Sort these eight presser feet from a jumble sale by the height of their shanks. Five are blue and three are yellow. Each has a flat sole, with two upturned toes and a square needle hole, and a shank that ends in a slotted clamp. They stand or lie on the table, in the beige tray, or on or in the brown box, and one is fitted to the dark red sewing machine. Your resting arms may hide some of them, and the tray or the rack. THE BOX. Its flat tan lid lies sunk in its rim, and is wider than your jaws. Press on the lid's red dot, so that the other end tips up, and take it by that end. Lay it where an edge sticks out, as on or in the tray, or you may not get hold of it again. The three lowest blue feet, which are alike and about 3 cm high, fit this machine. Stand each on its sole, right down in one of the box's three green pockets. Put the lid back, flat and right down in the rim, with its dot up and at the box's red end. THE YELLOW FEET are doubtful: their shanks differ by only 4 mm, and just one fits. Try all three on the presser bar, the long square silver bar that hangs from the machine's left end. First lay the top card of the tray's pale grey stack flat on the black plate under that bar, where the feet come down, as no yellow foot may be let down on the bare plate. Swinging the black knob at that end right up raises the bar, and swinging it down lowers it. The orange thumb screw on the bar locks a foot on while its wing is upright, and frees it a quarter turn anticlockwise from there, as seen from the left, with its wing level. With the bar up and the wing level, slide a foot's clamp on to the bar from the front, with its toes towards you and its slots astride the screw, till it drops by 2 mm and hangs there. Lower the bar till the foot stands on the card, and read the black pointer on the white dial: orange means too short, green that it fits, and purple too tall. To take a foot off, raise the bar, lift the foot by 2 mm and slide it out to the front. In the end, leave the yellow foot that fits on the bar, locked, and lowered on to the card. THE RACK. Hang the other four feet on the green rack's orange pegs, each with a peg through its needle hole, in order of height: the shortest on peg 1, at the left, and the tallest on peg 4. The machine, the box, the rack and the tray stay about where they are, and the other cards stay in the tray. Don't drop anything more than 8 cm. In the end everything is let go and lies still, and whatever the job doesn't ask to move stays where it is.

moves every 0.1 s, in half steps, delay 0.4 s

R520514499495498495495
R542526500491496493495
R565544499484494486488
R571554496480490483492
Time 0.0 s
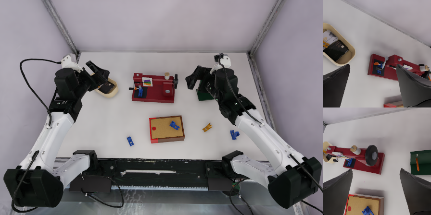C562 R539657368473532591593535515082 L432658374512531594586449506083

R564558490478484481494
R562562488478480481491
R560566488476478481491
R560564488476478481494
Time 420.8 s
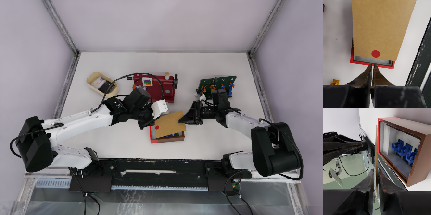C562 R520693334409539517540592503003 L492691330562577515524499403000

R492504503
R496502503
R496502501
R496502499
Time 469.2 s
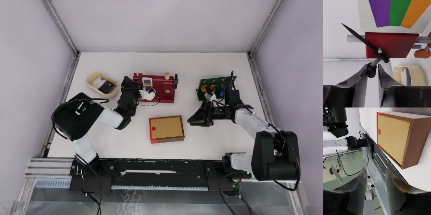C562 R532689331410539518540591503030 L459682388506505600507600495015

L499618478465506521500
L501618476463506521500
L501616478463506523500
L501610478463506521500
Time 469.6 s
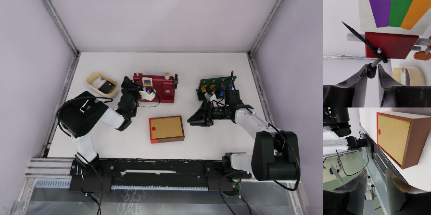C562 R532689331410539518540591503030 L459683387506501600509600499015

L501590478470506516500
L501562480478506511500
L500546482483504506500
L500538484487502504500
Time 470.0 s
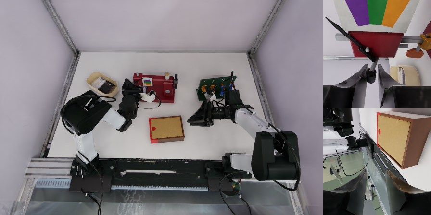C562 R532689331410539518540591503030 L458690387506508600504600492015

L499526490492500503500
L497516494
L497512494
L499510494
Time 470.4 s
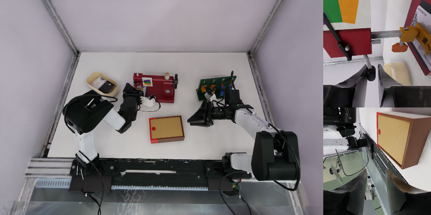C562 R532689331410539518540591503030 L458696385507516598500599484014

L499508496
L501506496
L501506496
L500504498
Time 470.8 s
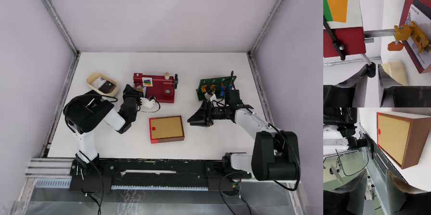C562 R532689331410539518540591503030 L458697385507517598500599483014

hold
hold
hold
hold
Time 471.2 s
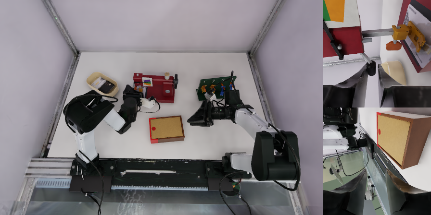C562 R532689331410539518540591503030 L458698385507518598500598482014

hold
L497502506
L494506511
L496506512
L496506516
L500508518
L500506518
L500506516
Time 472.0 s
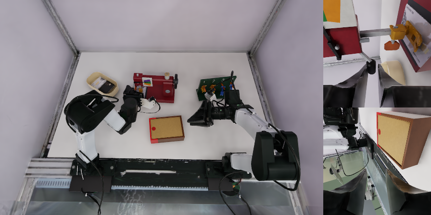C562 R532689331410539518540591503030 L458699385507518598499598482014

L502502514498500500505
L504500513498502502505
L505498511498502500509
L505492511498502500505
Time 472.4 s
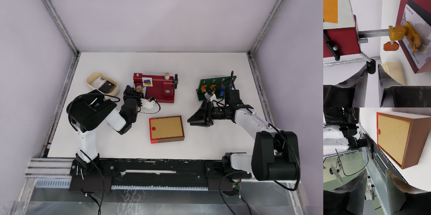C562 R532689331410539518540591503030 L458699385507516598500599484014

L505490511
L504486513
L502486512
L502486512
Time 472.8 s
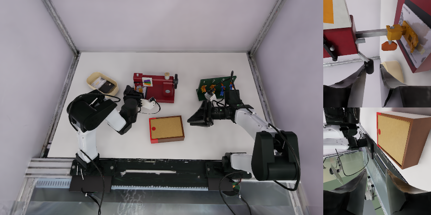C562 R532689331410539518540591503030 L458700385507518598498598482024

L504486513
L504486513
L504486513
L505488511
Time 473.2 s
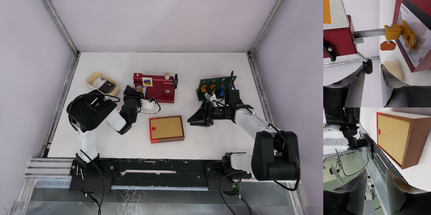C562 R532689331410539518540591503030 L458700385507519598498598481025

L505488511505500495500
L503486508505500495500
L501486506507500495500
L501486504507500495500
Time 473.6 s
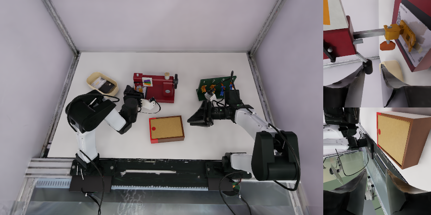C562 R532689331410539518540591503030 L458700385507520598497598480025

L499486504507500495500
L499486504507498495500
L500486502506498497500
L500486502506498497500
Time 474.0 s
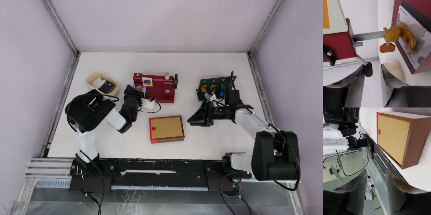C562 R532689331410539518540591503030 L459700386508521597497598479025

L500486502506498497500
L500488502506498497500
L500490502
L500496500
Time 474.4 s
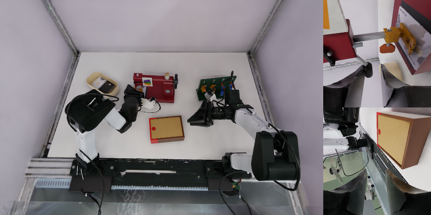C562 R532689331410539518540591503030 L459700386508521597497598479025

hold
hold
L498504500
hold
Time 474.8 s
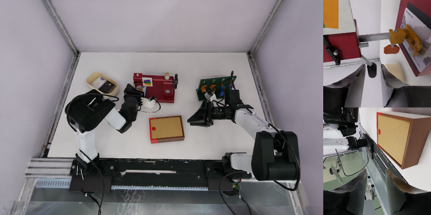C562 R532689331410539518540591503030 L459698386509518598499598482025

hold
hold
L498500484
L498498469
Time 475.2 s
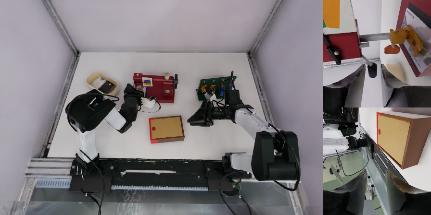C562 R532689331410539518540591503030 L459699386508518598500598482025

L496488453498500502505
L494478439498500500505
L493450430500500498512
L490434428500500498508
L484432423496498499514
L483436419494498503509
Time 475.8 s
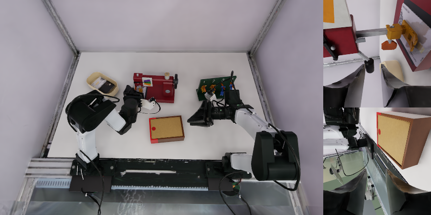C562 R532689331410539518540591503030 L458698382507518598498598482029

L481460429489498507507
L480486439485496510500
L479520461482496514500
L483538474482496514500
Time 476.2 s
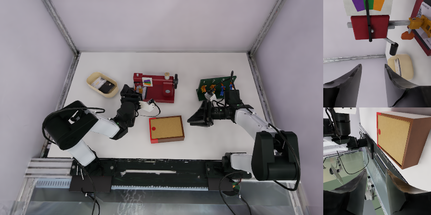C562 R532689331410539518540591503030 L459682373509511599504599488044

L488540482486498512500
L492534487489500509500
L494528487491502507500
L494526487491502505500
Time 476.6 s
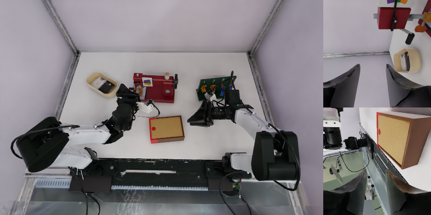C562 R532689331410539518540591503030 L458676367508513599503599487044

L493522489494502503500
L497512492
hold
L502496500
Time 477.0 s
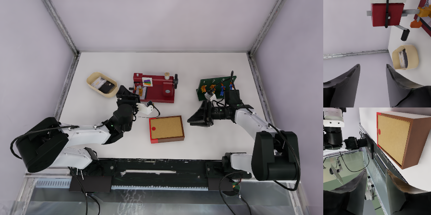C562 R532689331410539518540591503030 L457679366507516598500599484044

L502496500
hold
hold
hold
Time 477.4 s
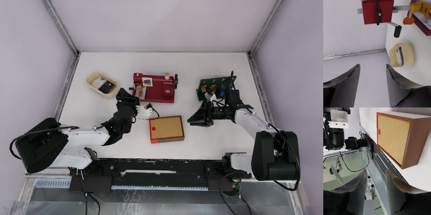C562 R532689331410539518540591503030 L456681365507518598499598482044

hold
hold
hold
hold
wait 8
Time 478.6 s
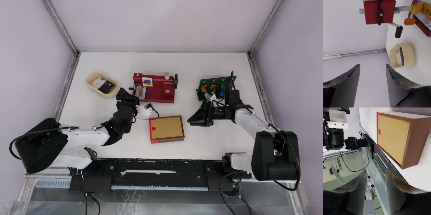C562 R532689331410539518540591503030 L457680365507518598500598482044

done
